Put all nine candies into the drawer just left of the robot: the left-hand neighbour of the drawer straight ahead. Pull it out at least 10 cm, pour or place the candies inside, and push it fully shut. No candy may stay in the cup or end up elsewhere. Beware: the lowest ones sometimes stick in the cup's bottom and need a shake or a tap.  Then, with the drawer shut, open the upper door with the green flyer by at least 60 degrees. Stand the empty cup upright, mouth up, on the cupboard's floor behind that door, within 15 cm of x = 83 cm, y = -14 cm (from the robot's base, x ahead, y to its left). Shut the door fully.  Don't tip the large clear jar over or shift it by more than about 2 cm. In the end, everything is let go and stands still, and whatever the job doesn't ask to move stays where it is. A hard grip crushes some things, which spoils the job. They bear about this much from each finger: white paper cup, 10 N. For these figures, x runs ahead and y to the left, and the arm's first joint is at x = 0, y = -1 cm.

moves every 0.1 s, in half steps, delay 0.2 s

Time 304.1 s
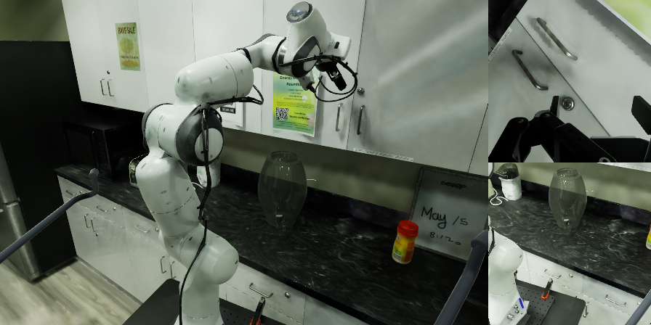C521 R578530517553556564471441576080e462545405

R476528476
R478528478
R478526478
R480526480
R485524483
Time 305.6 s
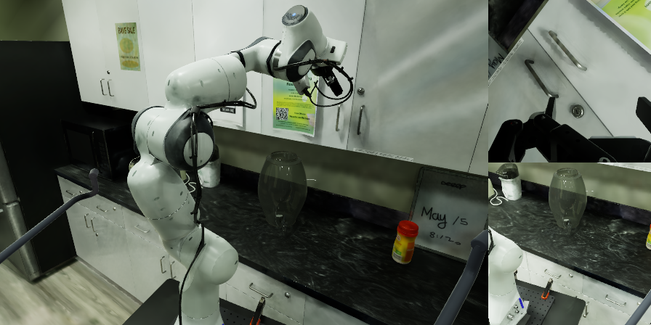C521 R574534513552558563472442576088e457546400

R506494504
R504494504
R504494504
R502496502
hold
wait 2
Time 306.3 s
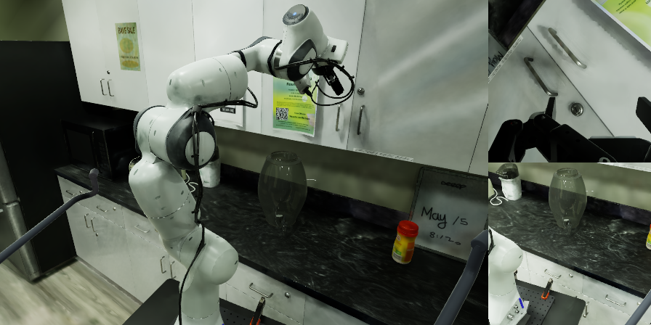C521 R575533513553557563472442577088e458545401

hold
hold
hold
hold
hold
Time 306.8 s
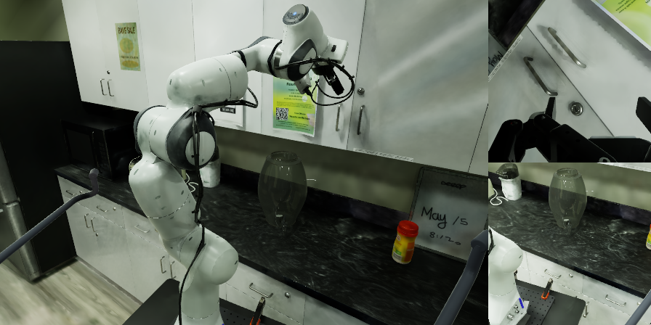C521 R575533513553557563472442577088e458545401

hold
hold
hold
hold
hold
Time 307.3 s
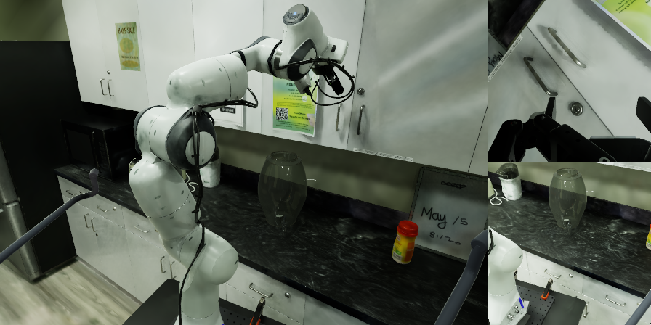C521 R575533513553557563472442577088e458545401

hold
hold
hold
hold
hold
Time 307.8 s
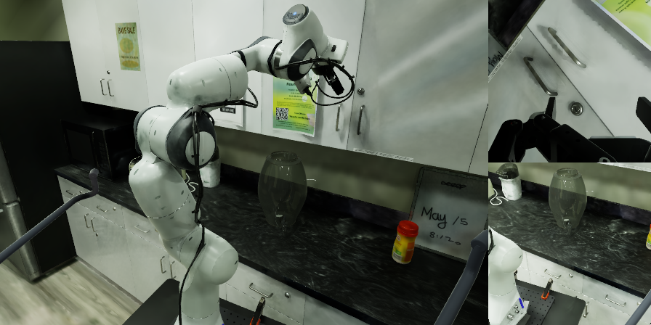C521 R575533513553557563472442577088e458545401

done
